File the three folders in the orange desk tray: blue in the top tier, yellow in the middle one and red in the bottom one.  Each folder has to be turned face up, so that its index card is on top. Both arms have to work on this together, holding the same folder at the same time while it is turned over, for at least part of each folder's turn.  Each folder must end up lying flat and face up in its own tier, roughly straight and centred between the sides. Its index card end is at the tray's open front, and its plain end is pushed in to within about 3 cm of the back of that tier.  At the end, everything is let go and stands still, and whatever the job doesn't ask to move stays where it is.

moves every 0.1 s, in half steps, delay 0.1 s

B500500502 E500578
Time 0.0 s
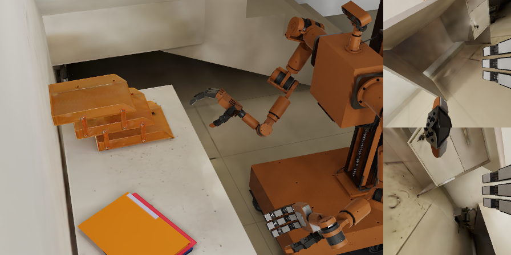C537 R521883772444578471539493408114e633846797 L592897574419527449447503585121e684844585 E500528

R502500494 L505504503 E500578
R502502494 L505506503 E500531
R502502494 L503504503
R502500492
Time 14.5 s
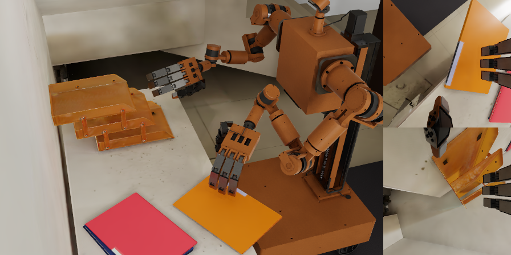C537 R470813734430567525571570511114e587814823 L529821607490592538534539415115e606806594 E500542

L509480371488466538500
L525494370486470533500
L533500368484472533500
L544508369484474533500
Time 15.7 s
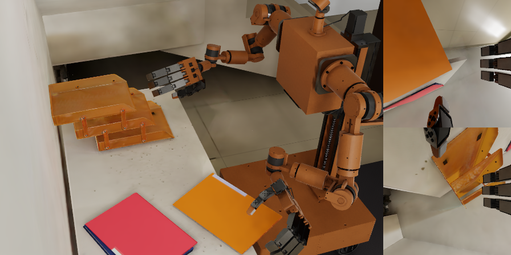C537 R470813733430567525571570511114e587814823 L558826533409541491534560428115e643816567 E500542

L549554519535482550500
L530544553541482550500
L515542580549484546500
L498532602554484543500e497512608
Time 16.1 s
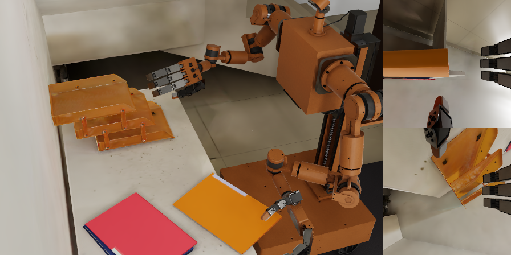C537 R470813733430567525571570511114e586814823 L568836538402506483514586451115e648820581 E500542

L490530614555484538500e488504615
L481524618554484535500
L475520616553484531500
L465512588541488523500
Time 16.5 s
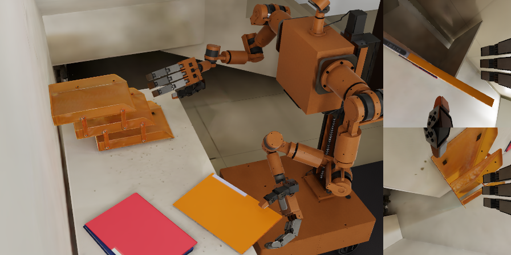C537 R470813733430567525571570511114e586814823 L565842562406487470490599489115e645821603 E500542

L455508557529492515500
L452504521514496508500
L453500496e452494479
L465498491e461498469
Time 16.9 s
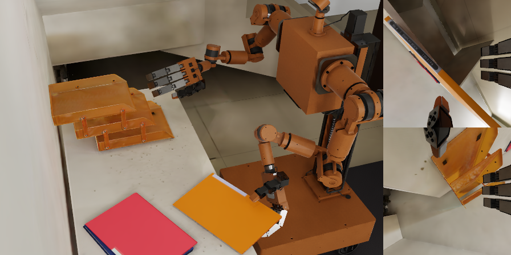C537 R470813733430567525571570511114e586814823 L556844573409484462480598506115e638818613 E500542

L475498492
L489500497
hold
hold
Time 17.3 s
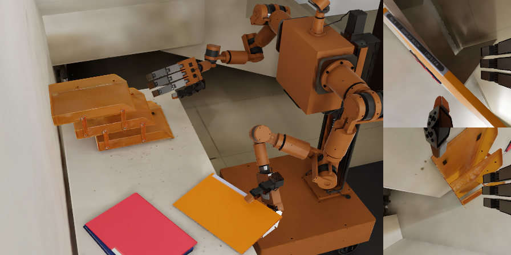C537 R470813733430567525571570511114e586814823 L552843571409483462480598506115e633818609 E500542

hold
R507498490497498497460 L500502500502502501460
R517498480491496495460 L500504500504504501460
R533498460480494490500 L500504500502504501460
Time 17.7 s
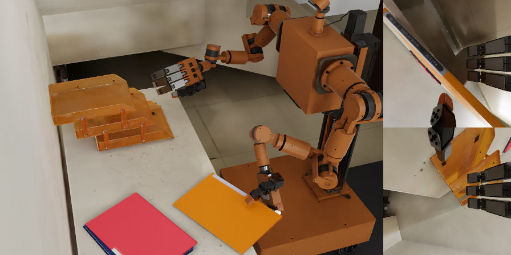C537 R471813732431568523572569510073e587815822 L551844571409483463479598507073e633818609 E500542

R548496439471490485495 L502504501500502500460
R557486428462488482500 L500500500500500500477e497502482
R564476421452486479500 L500500500500500500466e496502480
R558462426448488478500
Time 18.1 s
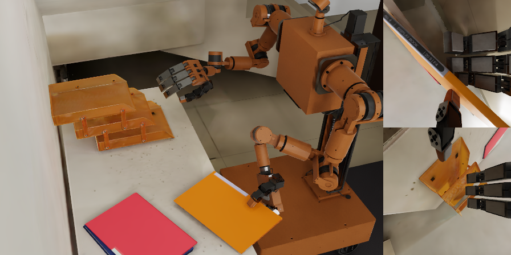C537 R481811719439579500579561500071e593819812 L552844571409483463479597508000e633819607 E500542

R551450430447492476500
R539442439446494471500 L504492499
R531438445447494469500 L506486502
R524440447454492465500 L510470503494502505500
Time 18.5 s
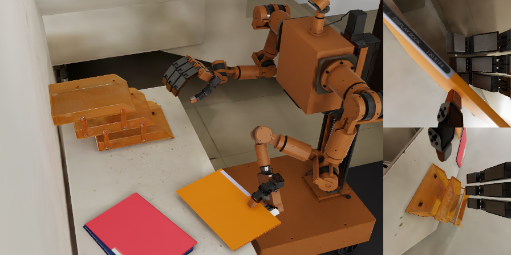C537 R491800704455582464590542485071e602822797 L552844571408484464480598508000e633819606 E500542

R524444442457488462500 L512456502488504507500
R526458435464484460500e508500454 L511438497473508513500
R536470423469476457500 L511424497463512520500
R546484418477470460500 L512416495452516527500
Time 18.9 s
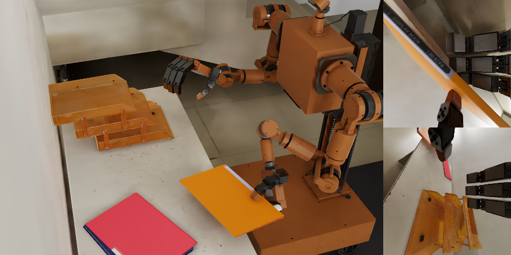C537 R498791689491575434599503489071e604823786 L554830571409469473470595492000e638820601 E500542

R553496414481466461500 L510412495445518531500
R561510414484464464500 L518406501447520532500
R567518416485462468500 L527404508448520534500
R574528422485462468500 L536408527456518537500
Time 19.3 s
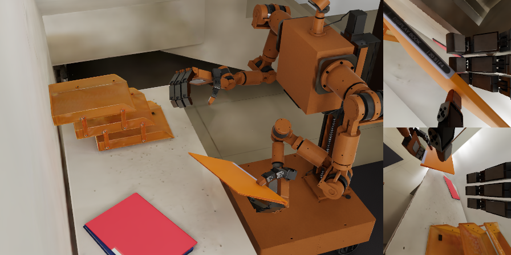C537 R512791670530561427595476519071e598823785 L558810572419442504445575463000e645821591 E500542

R576532427485464468500 L540414548466516538500
R578540436481464467500 L536428574474512536500e496498501
R577546444479462466500 L532440593481510536500e480500532
R570544456480466469500 L520454594486506531500
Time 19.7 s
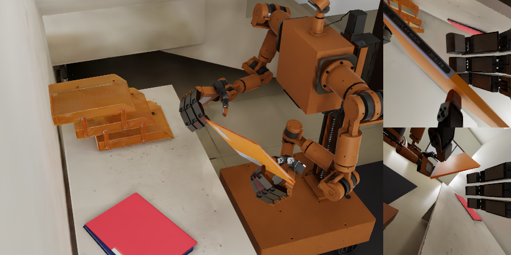C537 R526799657559542432580460545071e593824784 L565796584436427524426551456000e648821587 E500542

R560540468481474473500e508498467 L511464587488502526500
R542528479485482481500e514498469 L504476562492502519500
R527520487489490488500 L500486540494502513500
R512508495495496494500 L501494519496502507500
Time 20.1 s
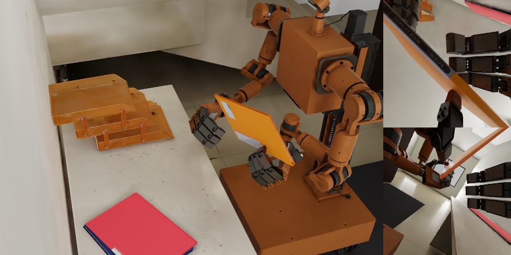C537 R538807651577520440562454564071e593823779 L567789601451419532417533455000e644821598 E500542

hold
hold
hold
hold
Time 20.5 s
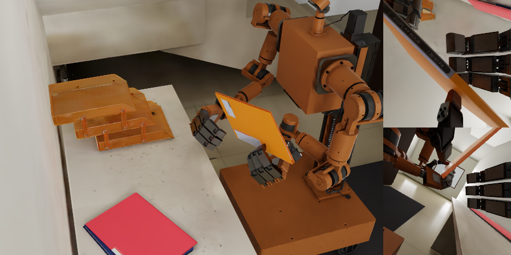C537 R539808651578520440561453564071e594823778 L567788601451419532417532454000e643820598 E500542

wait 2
R504498493
R508496486
R516488474500502500500
R522484463
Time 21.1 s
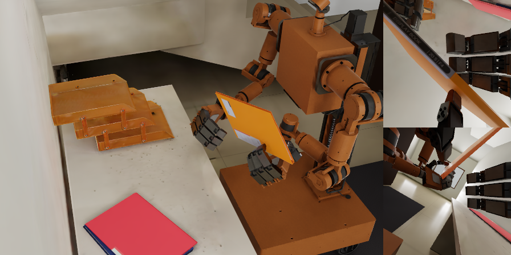C537 R539806649577520440561454564071e595823776 L567788601452419532417531454000e643820598 E500542

R523480459
R521476458500502500500
R517478463
R516478469
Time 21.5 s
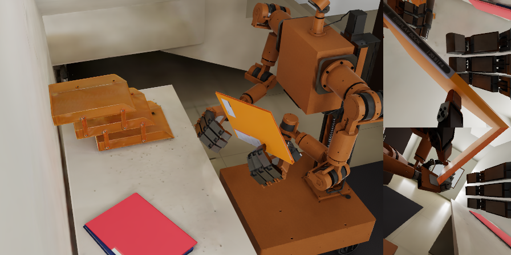C537 R544802640577520439562454563071e598822770 L567788601452419532417531455000e643820598 E500542

R510484480
R506490487
R502496492
hold
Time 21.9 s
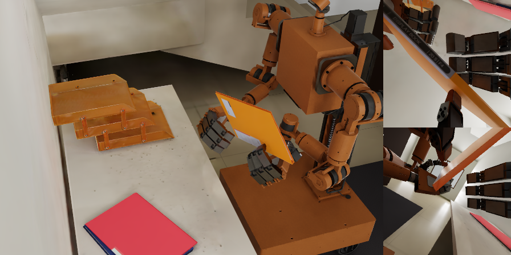C537 R546800636577520439562454563071e599821767 L567788601452419532417531455000e643820598 E500542

hold
hold
R500500500500500500460
R500500500500500500460
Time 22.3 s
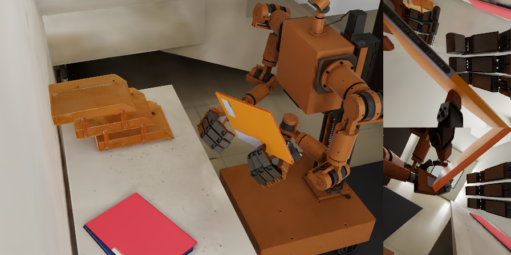C537 R546799636577520439562454563049e599821766 L567788601452419532417531455000e643820598 E500542

R500498500500500500475
R500498500498500499470
hold
hold
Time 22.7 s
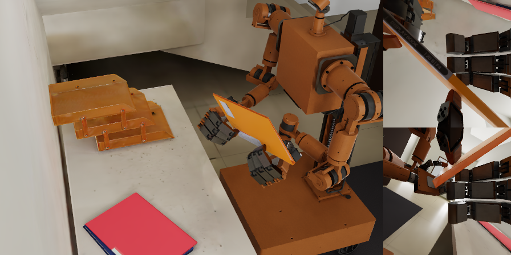C537 R546799636577520439562454564000e599821766 L567788601452419532417532454000e643820598 E500542

hold
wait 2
R498490508498502506500 L496492505499502504500
R495480515497506510500 L492484512497504510500
R491462529492512519500 L485464523494510521500
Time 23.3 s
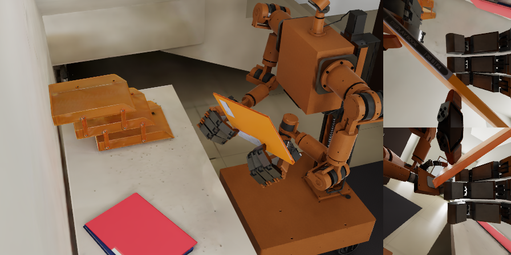C537 R546798636575521438564456563000e600821766 L567787602454418533416529455000e641820598 E500542

R488444540489516528500 L479450533489516528500
R486428552485518535500 L475434542485520535500
R486420559482520538500 L471424548481522540500
R488418559479522542500 L474418551479522542500
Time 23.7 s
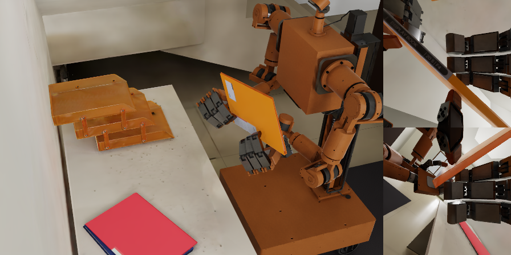C537 R544785646561531427579478557000e603821767 L562776609478414545407505465000e633818597 E500542

R490420560477522541500 L476416551477522541500
R495420557477522541500 L480414551476522543500
R498420556475522541500 L483412549476522543500
R502422555473522540500 L487410550475522541500
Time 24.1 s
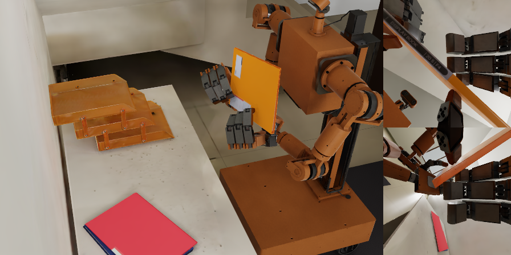C537 R542768658537534413589514543000e602821766 L557758621514422561406471484000e618813595 E500542

R504424556474522538500e471500493 L490408553473522540500
R508424555474520538500e464500493 L496408553473522540500
R511426553472520537500 L498408554474520538500
R511436545476518532500 L501418546476518532500
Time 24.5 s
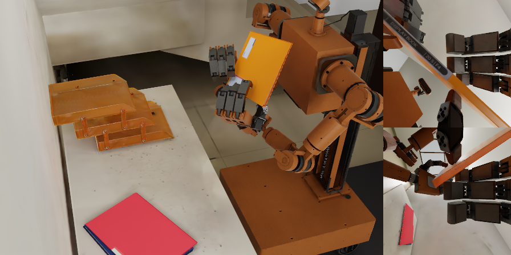C537 R543752670512523403586547522000e597820763 L555738632545443569418443507000e603803593 E500542

R513444541479516529500 L504430541479518529500
R510462528483512520500 L504452528485512521500
R505476518490508512500e473500506 L502468520490506514500
R502488509496504505500e479504513 L502484509496504505500
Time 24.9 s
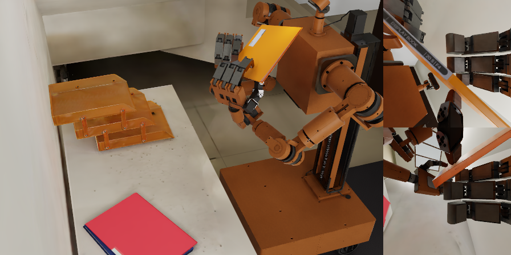C537 R545742677499510400577564505000e593819760 L556725640562463569432431524000e593794592 E500542

R501496504 L499496502
Le495492496
Le495492496
hold
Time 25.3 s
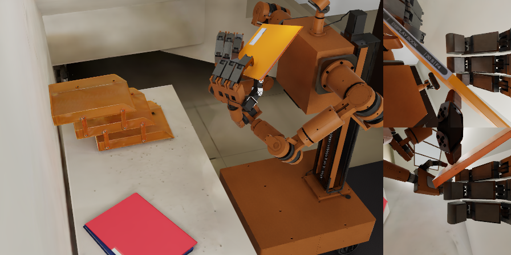C537 R545740678498509400576565504000e590820762 L556724641563465569433431526000e591792591 E500542

hold
hold
L500500500500500500540
L500498500500500500540
L500498500500500500540
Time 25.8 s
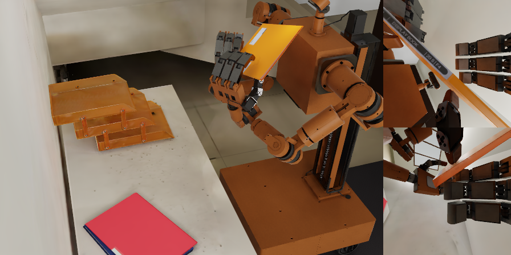C537 R545740678498509400576565504000e590820762 L556724641564465569433430526036e591792591 E500542

L500500500500500500540
L500500500500498500540
L500500500500500500535
L500500500500500500517
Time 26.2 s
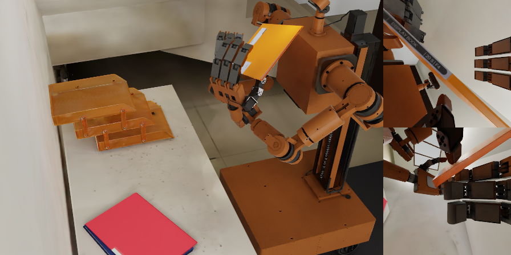C537 R545740678498509400576565504000e590820762 L556724641563465569433430526105e591792591 E500542

hold
hold
hold
hold
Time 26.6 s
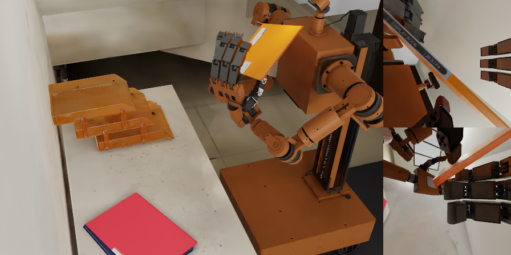C537 R545740678497509400576565504000e590820762 L556724641563464569433430526115e591792591 E500542

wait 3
L493504496
L485508489
R491508508501504502500 L469518478
R484516518503510503500 L457528470
R473530536508522507500e493512552 L439538459499494489500
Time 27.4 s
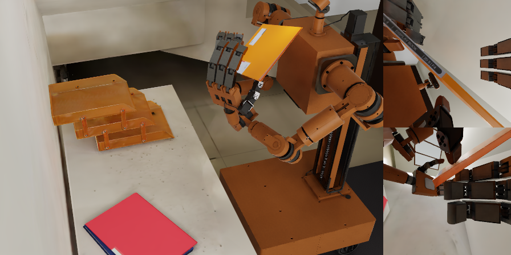C537 R544741679495509401576565502000e590820764 L552728637564465569433430526115e591791591 E500542

R463542552514530510500e496514568 L427544451499488481500
R457554566515540513500 L417550442499478470500
R455562574516546515500 L410552439498470460500
R460566576519548514500 L402558437496466451500
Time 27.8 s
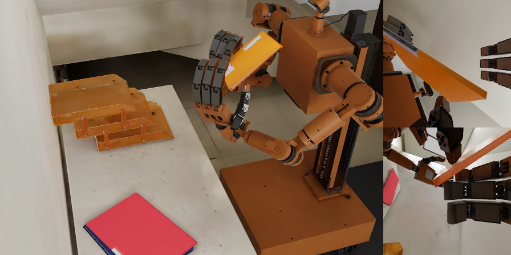C537 R536751691468517407569572490000e592822776 L536737626547455576419443517115e592793589 E500542

R465568575519550512500 L399560440493464446500
R474570573519550512500 L397562446491462447500
R479570571519550512500 L394562449487462448500
R484570566518548510500 L392560455483464447500
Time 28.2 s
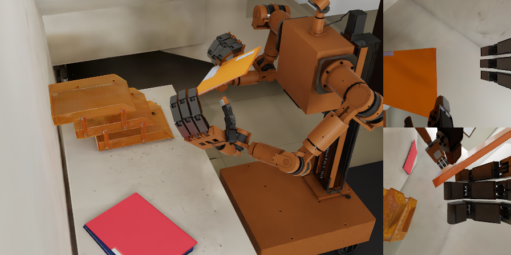C537 R528765707434523429554581476000e603822791 L513750615503451587402480492115e598798580 E500542

R488572565519550508500 L391560459481464446500
R493570563519550508500 L393562461478466447500
R497570560519550506500 L393562461476466449500
R500570556518550503500 L395560462474466448500
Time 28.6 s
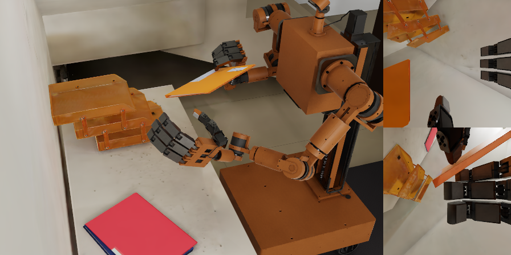C537 R525780722410525463537588470000e618819797 L489764606461473588408517465115e600798575 E500542

R502570555518550503500 L395560462472468448500e475472492
R503568553521550500500 L401560462469470445500e471466491
R503566551521550498500 L407558461467472442500
R504558543517542499500 L418558460469476443500
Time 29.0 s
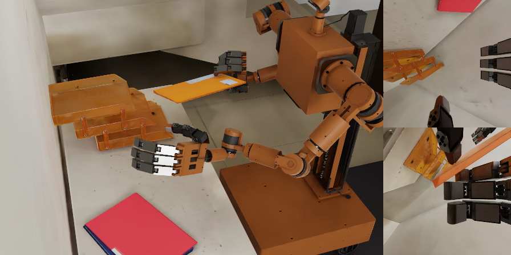C537 R526795734403525504523593472000e633813796 L466778597437517576434539436115e595792574 E500542

R504550537515536498500 L426558461469478443500
R501534525511526497500 L441560466468482440500
R502520515507516498500 L454558467469486438500
R500508506504508499500 L469558470471492437500
